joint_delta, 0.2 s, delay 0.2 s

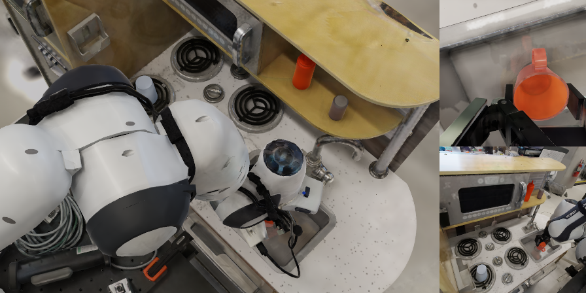R joints -19 64 2 -103 -6 168 1, 569 -150 -10, 3 3 -100, 21 98 3, 59. Camera 229 -361 1155, 29 32 -90, 74 -67 0

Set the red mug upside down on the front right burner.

R428444579555593236528460
